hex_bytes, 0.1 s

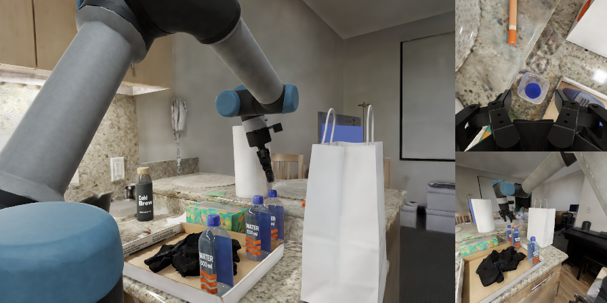R 134 141 893, 26 97 -4, -14 0 -99, 58. Camera 366, 0 6 100, 100 3 0

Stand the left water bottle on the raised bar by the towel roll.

7F480184B800800800524
